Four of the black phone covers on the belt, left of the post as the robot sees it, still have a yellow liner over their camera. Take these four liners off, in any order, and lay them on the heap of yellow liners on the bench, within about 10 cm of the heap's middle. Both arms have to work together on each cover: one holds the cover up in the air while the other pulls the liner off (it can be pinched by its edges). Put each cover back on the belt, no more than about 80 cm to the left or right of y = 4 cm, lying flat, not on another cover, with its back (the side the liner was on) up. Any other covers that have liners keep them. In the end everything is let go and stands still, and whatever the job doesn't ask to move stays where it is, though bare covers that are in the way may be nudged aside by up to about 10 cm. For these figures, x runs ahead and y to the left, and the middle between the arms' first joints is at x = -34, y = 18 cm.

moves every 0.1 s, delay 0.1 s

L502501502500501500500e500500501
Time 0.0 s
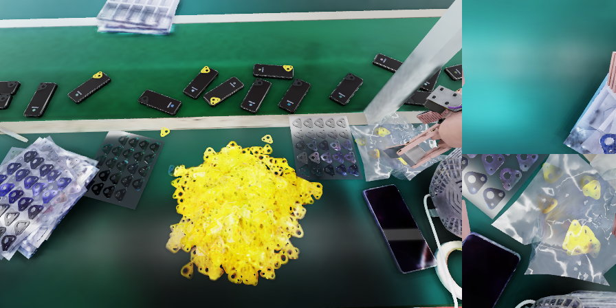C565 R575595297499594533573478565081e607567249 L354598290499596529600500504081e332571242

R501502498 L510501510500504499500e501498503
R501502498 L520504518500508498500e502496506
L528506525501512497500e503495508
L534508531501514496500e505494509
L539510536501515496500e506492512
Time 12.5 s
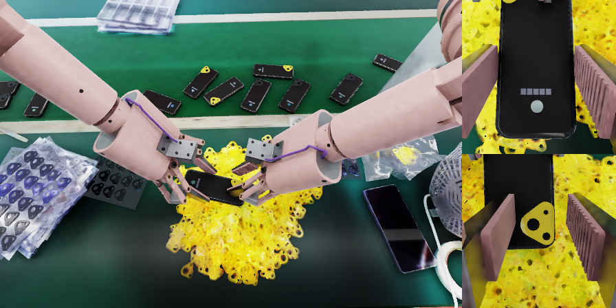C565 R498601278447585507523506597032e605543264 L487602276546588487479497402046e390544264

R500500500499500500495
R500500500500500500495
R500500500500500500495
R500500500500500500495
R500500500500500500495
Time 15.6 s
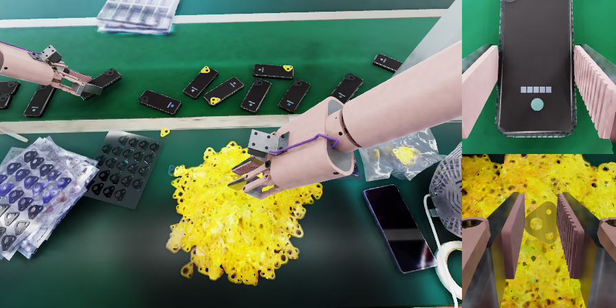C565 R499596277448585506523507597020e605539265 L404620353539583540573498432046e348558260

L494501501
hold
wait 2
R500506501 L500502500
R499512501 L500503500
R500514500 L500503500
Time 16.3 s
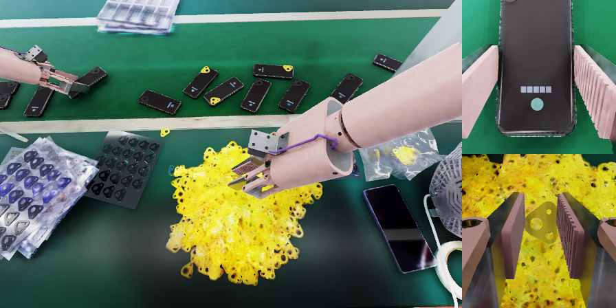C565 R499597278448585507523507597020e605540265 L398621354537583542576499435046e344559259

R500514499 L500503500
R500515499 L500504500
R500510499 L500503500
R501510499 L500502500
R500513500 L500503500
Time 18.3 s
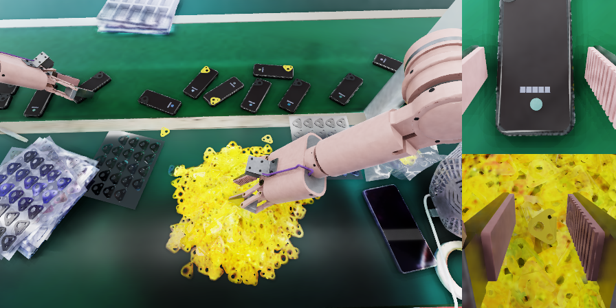C565 R499615278448585507523507597032e606549260 L398625354537583541576499435060e345560258

hold
R500494500 L500494500
R500488500 L500488500
R500486500 L500486501
R500486501 L500485501
R500486501 L500486500
R500492500 L500493500
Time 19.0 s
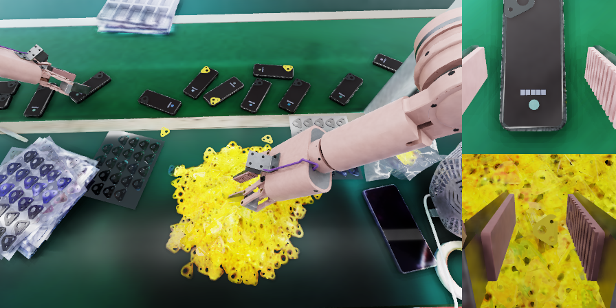C565 R499609277448585506523507597032e606547261 L398620354536584541575499434060e345559259

R499498500
hold
hold
R499500504501501501500e500501499
R494500515502504502500e498503500
R488500530503508503500e492506502
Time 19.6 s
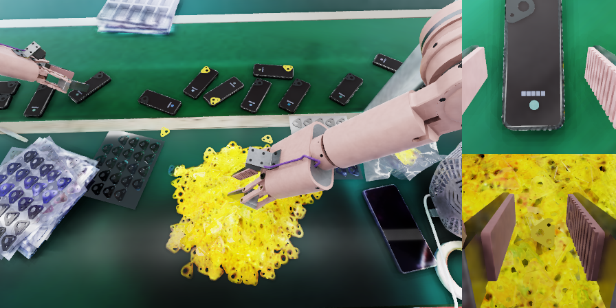C565 R498608279447584508525506597032e605547262 L398619354537583541575499434060e344558259

R484499544505512505500e488510502
R482498555507515506500e485512502
R481498563508517507500e480514502
R482496568508519508500e477516502
R486497571508520508500e475517501
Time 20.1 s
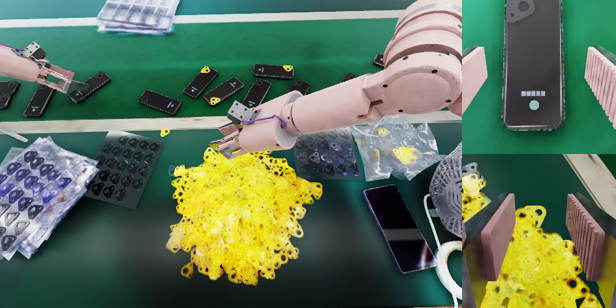C565 R489607308444576533550499587032e598552262 L398619354537583541575499434060e344558259

R489497571508520508500e473517500
R493498568508520508500e471517498
R497501563508519508500e471517497
R500504555508518507500e471516495
R502507547507516506500e471515494
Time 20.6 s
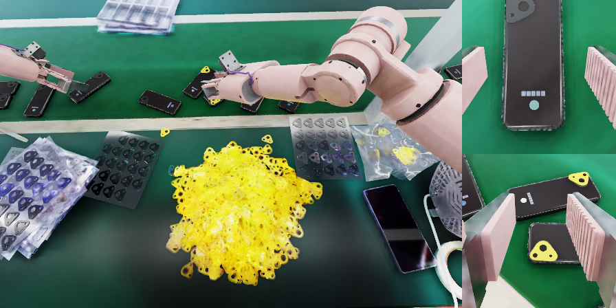C565 R485606345452560564579498562032e584561261 L398619354537583541575499434060e344558259

R502509538506513505500e471513493
R502512530505512504500e473512493
R500514522504510503500e474510493
R499514515503507502500e477508493
R498513510502505502500e481507493
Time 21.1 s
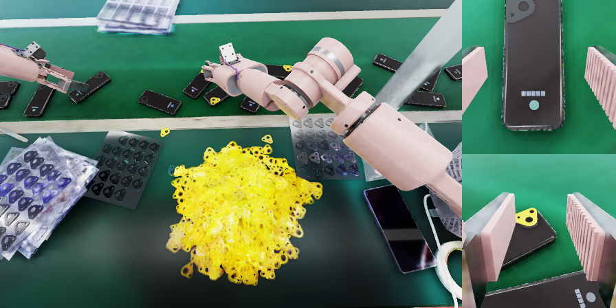C565 R486611363464549579591499542032e570567258 L398619354537583541575499434060e344558259

R497512506502504501500e484505494
R497510503501503501500e488503496
R498505501e494502497
Re498501499
hold
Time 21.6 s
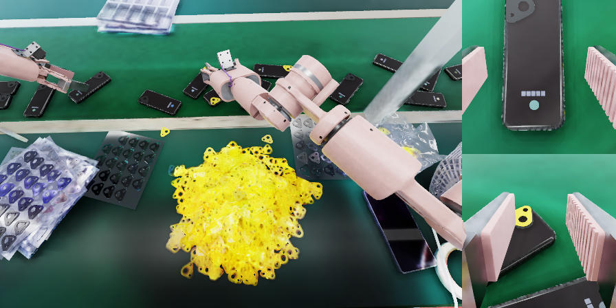C565 R486615366467547582593501537032e563569255 L398619354537583541575499434060e344558259

hold
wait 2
R500500500501500500532
R500500500501500500532
R500501500500500500522
R500500500500500500506
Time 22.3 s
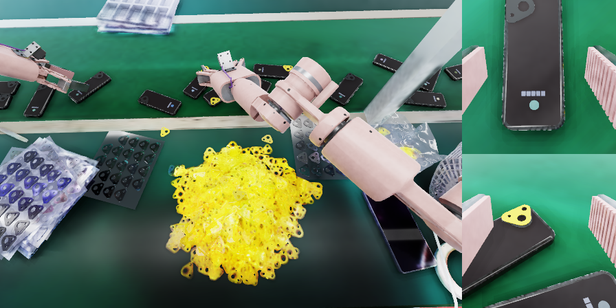C565 R486616365467546582593500537061e563570255 L398619354537583541575499434060e344558259

hold
hold
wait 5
R505502502500500500460
R510504504500500500460
R513505506500500500460
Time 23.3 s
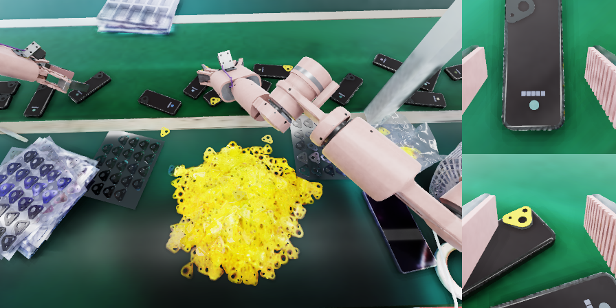C565 R486616366467546583593501537044e564569255 L398619354537583541575499434060e344558259

R513505506500500500466
R512504505500500499481
R507504503
R502504501
R500505500
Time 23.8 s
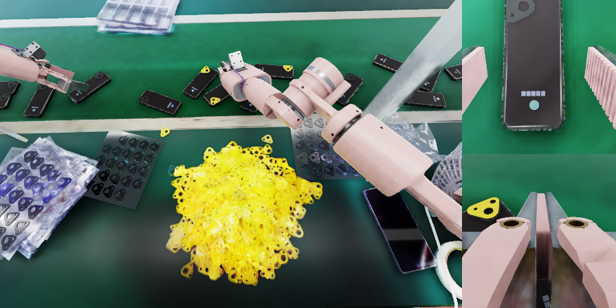C565 R492619368467546582593500537000e567569256 L398619354537583541575499434060e344558259

R500505500
R500505500
R500505500
R500507499
R500509500
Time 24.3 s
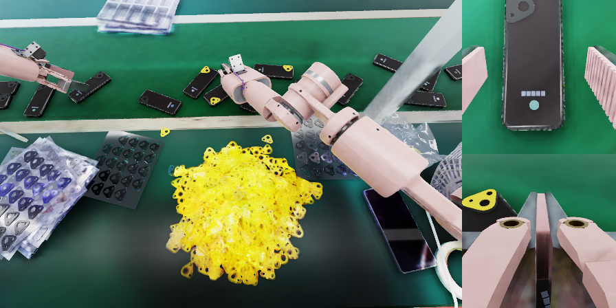C565 R492621369467546582593499537000e566569255 L398619354537583541575499434060e344558259

R500508500
R499505500
R495502497
R490500495
R488499500500499501500
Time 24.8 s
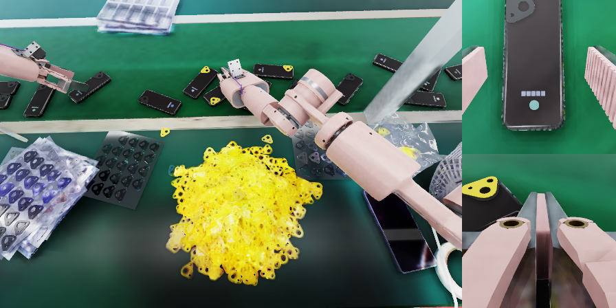C565 R490624368467546583593499537000e564569255 L398619354537583541575499434060e344558259

R488499506500497501500
R488499508500497500500
R489499507500497500500
R486499506500497500500
R487499506500497499500
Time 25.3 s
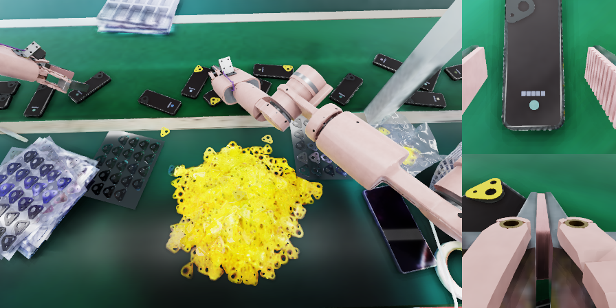C565 R484624370463546581591500541000e559565258 L398619354537583541575499434060e344558259

R485498505500497500500
R487499505500497500500
R486499504500497500500
R494492503
R501486501
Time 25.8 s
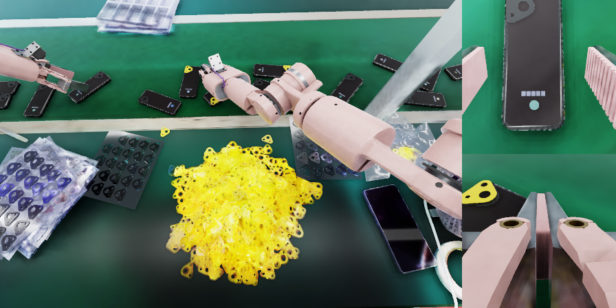C565 R477623372459546578589500546000e551556262 L398619354537583541575499434060e344558259

R506487501
R499492495500503500540
R494497491499505500540
R491498489499505500540
R491498488499505500538
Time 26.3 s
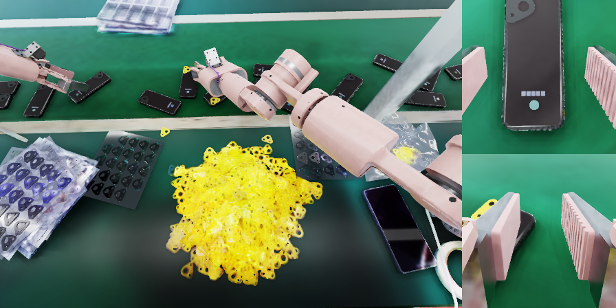C565 R476618370463547580591500542033e554560260 L398619354537583541575499434060e344558259

R491498488499505500524
R491498489499505500513
R491498490499505500500
R491499490499504500500
R492499490499504500500
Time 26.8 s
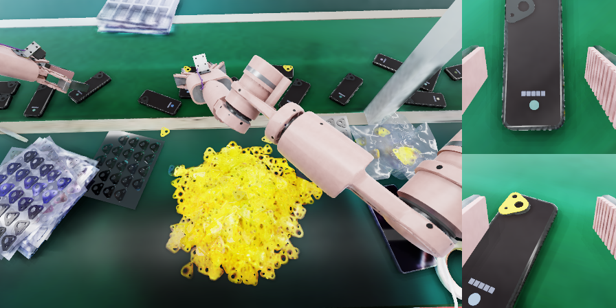C565 R473618364471549582594500533064e547564255 L398619354537583541575499434060e344558259

R494498492499504500500
R494498493499503500500
R495499495499502500500
R495499495499502500500
R496499494499503500500
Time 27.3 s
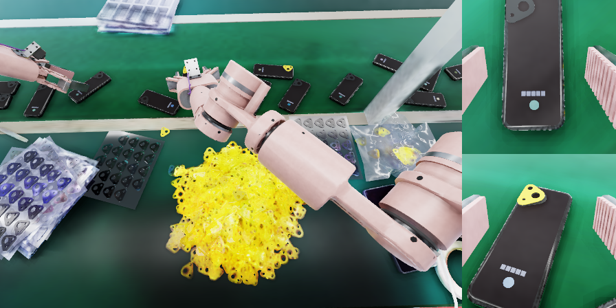C565 R470617360477551583596501527064e542564252 L398619354537583541575499434060e344558259

R495499495
R496499496500502499500
R497499496
R496499496500502500500
R497500497
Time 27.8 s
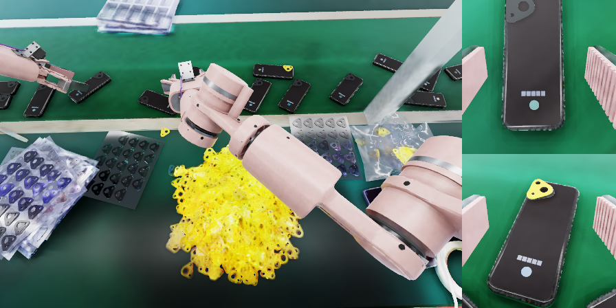C565 R469617358480551584597500523064e538563251 L398619354537583541575499434060e344558259

R497500496
R498499497499501500500
R498499498
R498499498500501500500
R499500498
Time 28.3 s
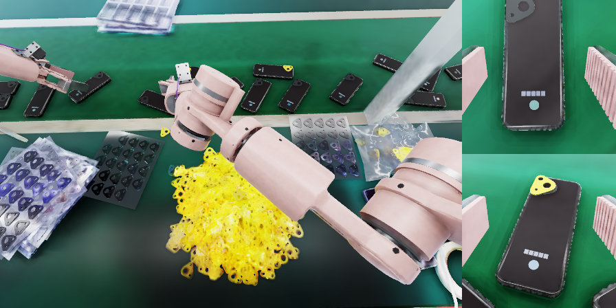C565 R468617357482552584598500521064e536562250 L398619354537583541575499434060e344558259

R498500498500501500500
R498500498
R498499498499501500500
R499499498
R498499498500501500500
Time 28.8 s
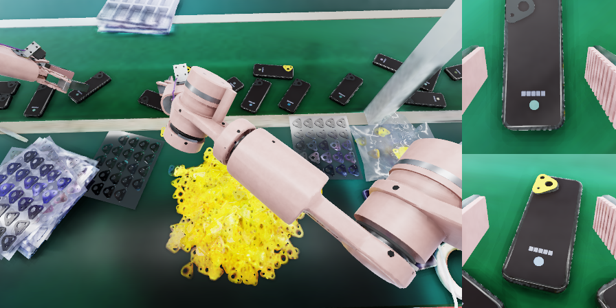C565 R467617356484552584598500519064e534561249 L398619354537583541575499434060e344558259

R498500498
R498500498500501500500
R499500498
hold
hold
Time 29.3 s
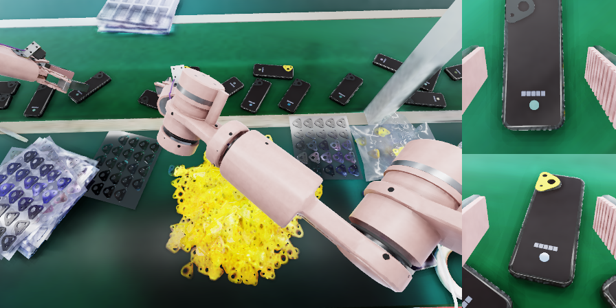C565 R466616355485552584598500517064e532560249 L398619354537583541575499434060e344558259

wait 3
R501506499497501500500
R502511498495501499500
R502511498495500499500
R502508498496500500500
R501508499
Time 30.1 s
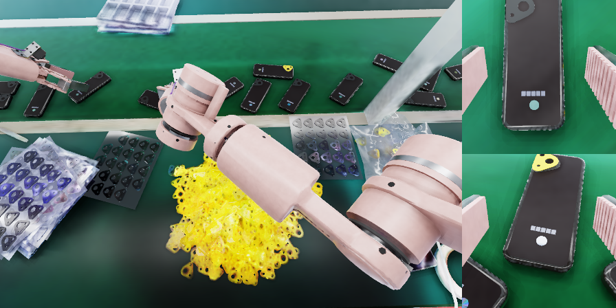C565 R467621354486558580599500517064e531559249 L398619354537583541575499434060e344558259

R500508500
R500508500
R500506500
R500505500
R500503500
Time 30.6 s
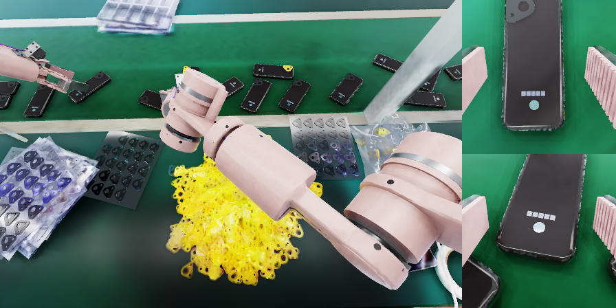C565 R468625354486559580599500516064e530557249 L398619354537583541575499434060e344558259

hold
R500500500500500500471
R500500500500500500471
R500500500500500500479
R500500500500500500486
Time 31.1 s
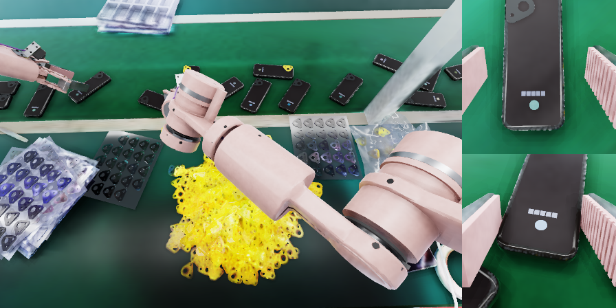C565 R468625354486558580599500517049e529557249 L398619354537583541575499434060e344558259

R500500500500500500486
R500500500500500500486
R500494500
R500488500
R500486500
R500487500
R500490500
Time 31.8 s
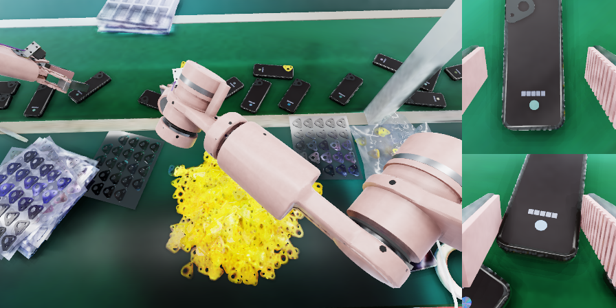C565 R467620354486558580599501517049e531558250 L398619354537583541575499434060e344558259

R500495500
hold
hold
hold
R502500501e501501501
R505499504e505501502
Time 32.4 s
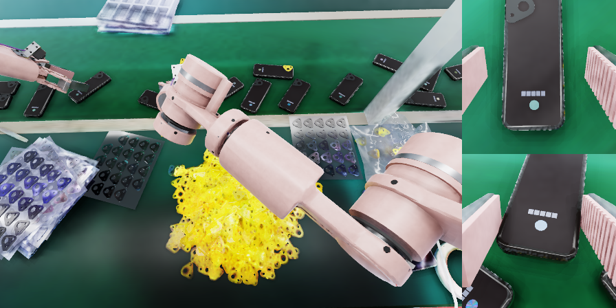C565 R467618354486558580599501517049e532559250 L398619354537583541575499434060e344558259

R510497507e509502505
R515494509499500501490e515504507
R519492511e519504509
R521491512498499501490e522504511
R522488512498498501490e526504511
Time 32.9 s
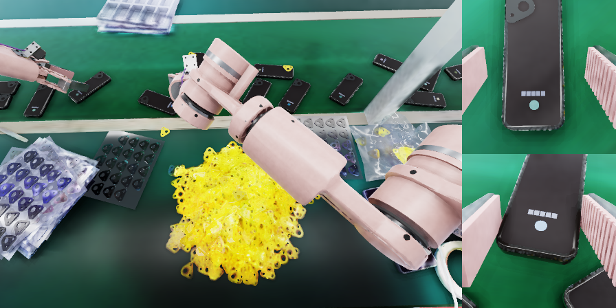C565 R473615358485559579598502518049e539561253 L398619354537583541575499434060e344558259

R524485510499497501490e531504512
R523483506499494500490e535503512
R521483502498492500490e538502511
R519481497498490499490e539500510
R517480490499488498490e542498509
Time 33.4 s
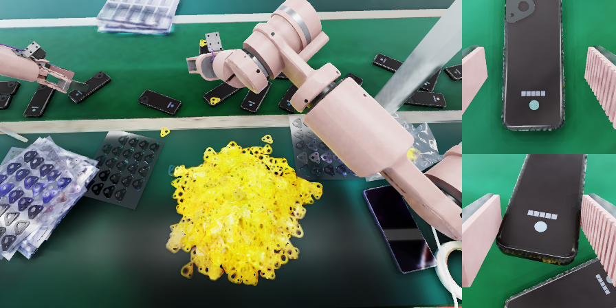C565 R484606361475562574596503529049e557562260 L398619354537583541575499434060e344558259

R515480482499486498490e545497507
R514482474499483496490e545495505
R512484465499481495490e545493503
R511487457499479494490e545491501
R511491449499478493490e544489499
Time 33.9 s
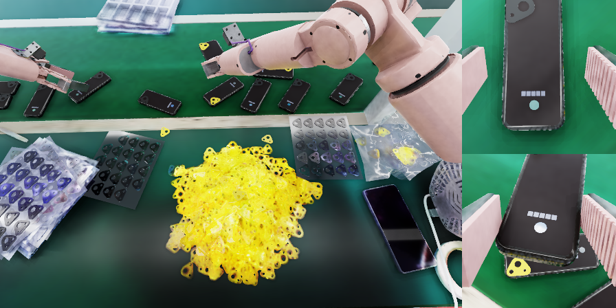C565 R490596343456567560579497561049e582559263 L398619354537583541575499434060e344558259

R513495443498478492490e542487497
R515498438498477492490e540486495
R517500436498477492490e537486493
R519503434497478491490e533485493
R520504435497479492490e530484493
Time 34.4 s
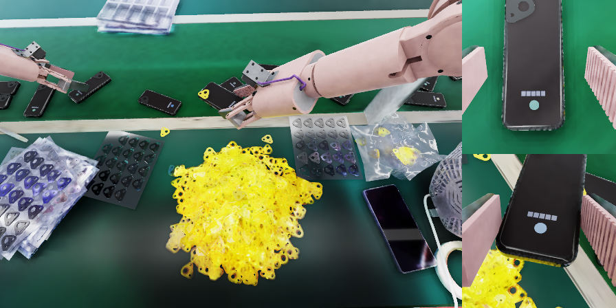C565 R497595313446575538549490587049e600553261 L398619354537583541575499434060e344558259

R521505439497480492490e527485492
R522506444496482493490e522487493
R520504451497485494490e519488493
R517504460498488495490e515490494
R513502471498491497490e510493496
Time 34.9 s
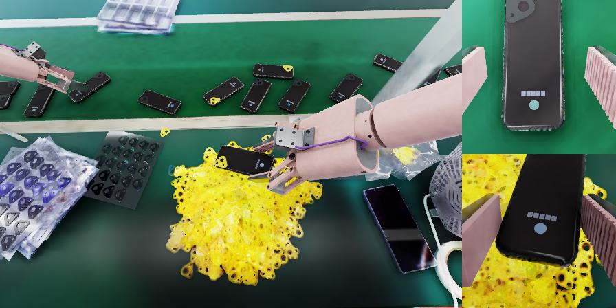C565 R508598283447583516516491598049e613546258 L398619354537583541575499434060e344558259

R508501484498496498490e506496498
R503501494e501498500
hold
hold
hold
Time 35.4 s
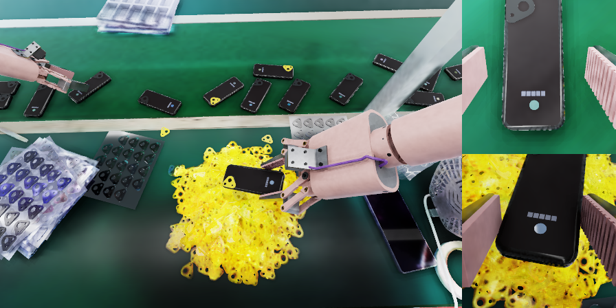C565 R511599277449585511509493599049e615544257 L398619354537583541575499434060e346558259

hold
L517500494500504500500e505501501
L562499475501516499500e519503503
L614494447502531497500e536504504
L647486417504542496500e550503504
L591489444503526497500e532501502
L590484430504528497500e535500500
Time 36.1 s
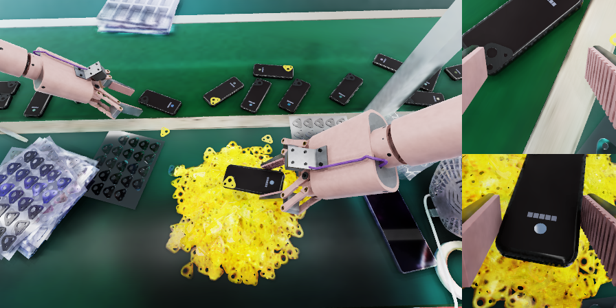C565 R511599277449585511509493599049e615544257 L444615332555580524540500408060e359559261

L619472390507542495500e551497498
L579478423504527496500e535497498
L558480428505523496500e530496497
L563475411507530495500e535495495
L547480428504523496500e529495495
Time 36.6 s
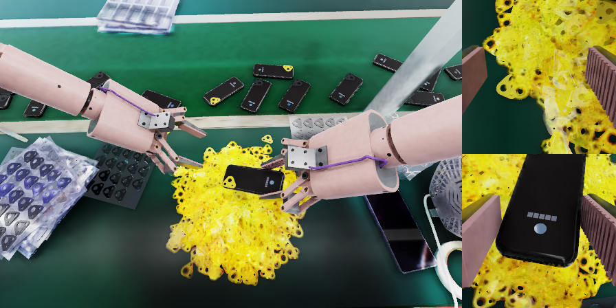C565 R511599277449585511509493599049e615544257 L488604289566575498486510401060e376558260

L516492474502508499500e511497498
L503498495
hold
hold
hold
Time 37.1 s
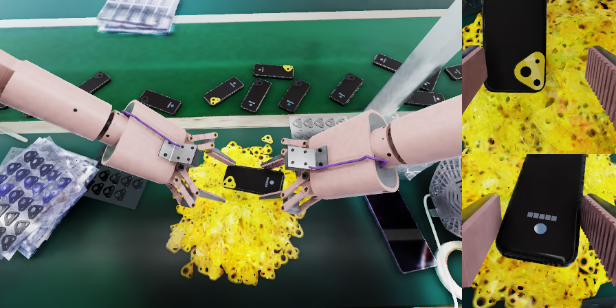C565 R511599277449585511509493599049e615544257 L496600277567574491473513405060e383557259

L500501501501500500471
L501502501502501499471
L502502500502501499479
L502503501502501500500
L501502501502501500500
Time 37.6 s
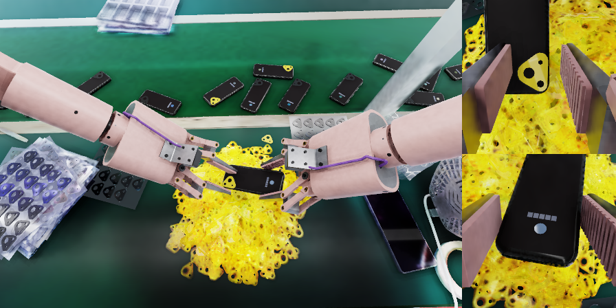C565 R511599277449585511509493599049e615544257 L497601277568573492472515405031e383558259

L501502501502500499500
hold
L501502500
L501502500
L501502500e504505495
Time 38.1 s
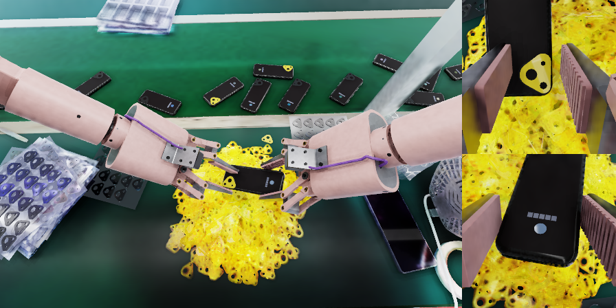C565 R511599277449585511509493599049e615544257 L497601278568573493472518406031e383559259

L501502500e504505495
L502502499
L501502500
hold
hold
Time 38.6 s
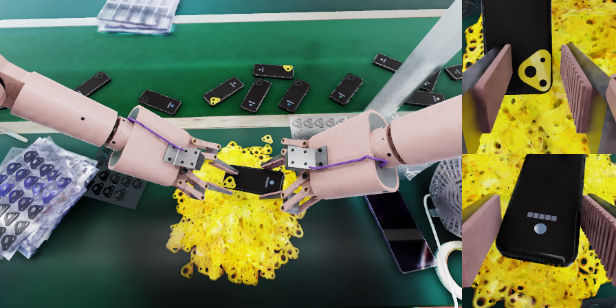C565 R511599277449585511509493599049e615544257 L497603278568573494472518406031e384560258

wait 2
L502501500
L503503499
L502502499
hold
L500500500501500500495
L500500500501500500495
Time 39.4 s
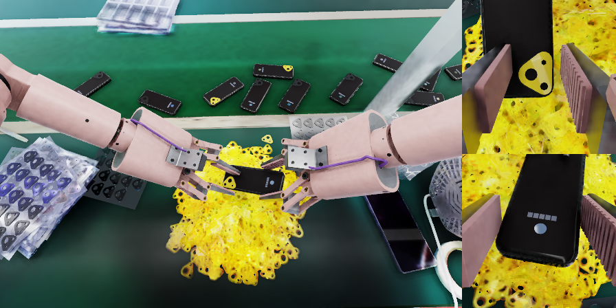C565 R511599277449585511509493599049e615544257 L498603278568573494472518406031e384560257

L499501500500500500495
L500500500500500500495
L500500500500500500495
L500500500500500500495
L500500500500500500495
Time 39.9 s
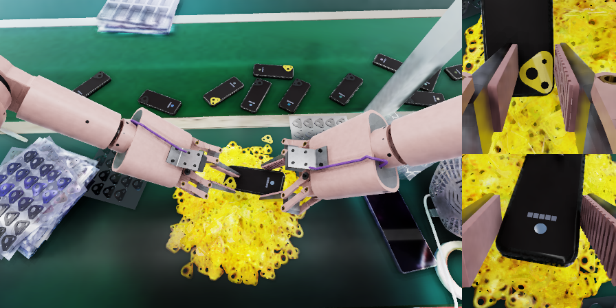C565 R511599277449585511509493599049e615544257 L498603278568573494472518406023e384560257

L500500500500501500495
L500500500500500500495
L500500500500500500495
L500500500500500500495
L498494500500500500507
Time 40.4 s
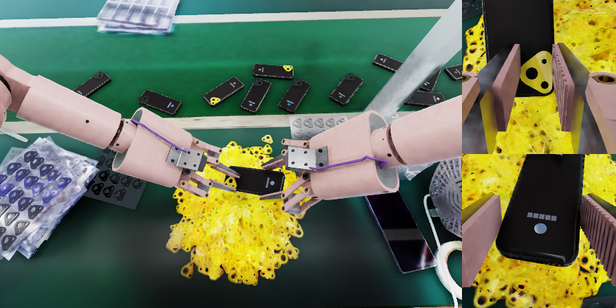C565 R511599277449585511509493599049e615544257 L498603278568573494472519406020e384560257

L495489500
L494487500
L494487500
L496491500
L499497501
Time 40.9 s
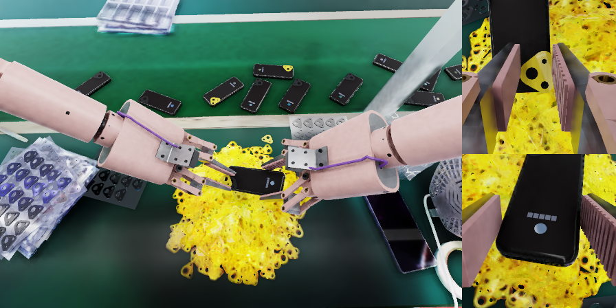C565 R511599277449585511509493599049e615544257 L496598277568573494472518406020e383559258

hold
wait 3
R500500505500501500490e499500500
R498501519501507501490e497502501
R497502537501514502490e495504502
R499503553501520503490e492505504
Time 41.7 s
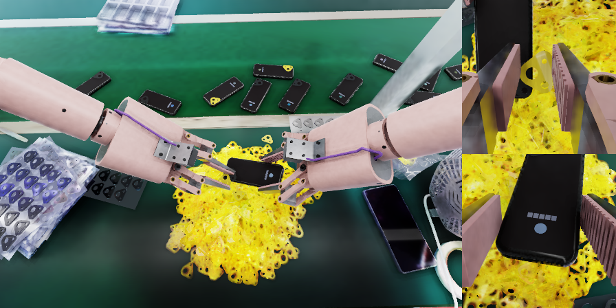C565 R511599283449585515517492598049e614545258 L496598277568573494472518406020e383559259

R502504566501525504490e489506505
R507506576502529505490e486507506
R514508583502533505490e484508507
R522511586502535505490e481509507
R530513585504535505490e480509507
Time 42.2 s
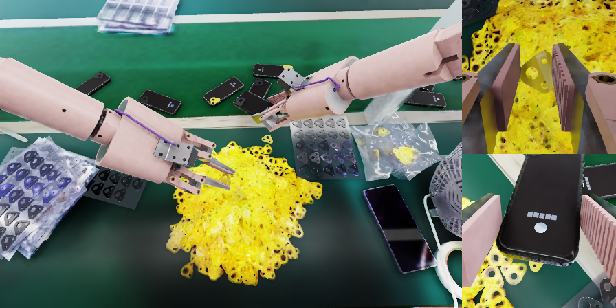C565 R516603328461579547571494570049e606549260 L496598277568573494472518406020e383559259

R538515580505536505490e480508506
R544516572505535505490e479508506
R548517564506532504490e478508506
R550519554506529503490e478507505
R549518545507527502490e478506505
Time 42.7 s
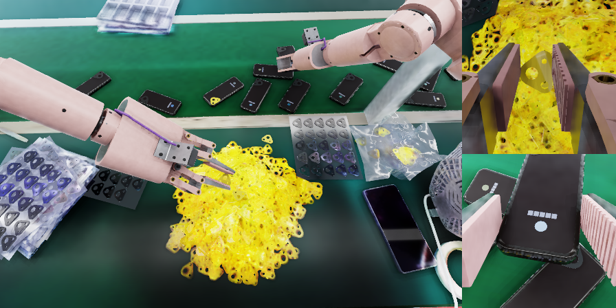C565 R540611366492570571599499512049e595553263 L496598277568573494472518406020e383559259

R546516535507524501490e479505504
R541514526507520500490e480504504
R536513519506516499490e483504503
R530511514505512499490e485503502
R523508509504509499490e488502501
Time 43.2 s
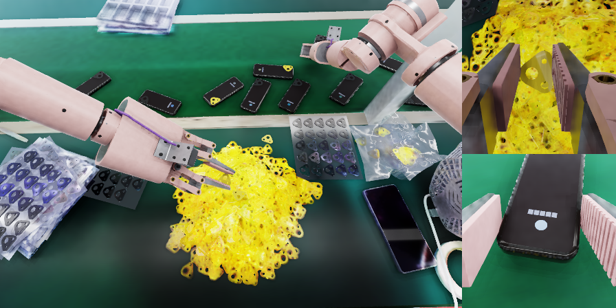C565 R560618380517562577598500479049e586555265 L496598277568573494472518406020e383559259

R516506505503506499490e491502501
R508503503502504500490e494501501
R503502501e497500501
hold
hold
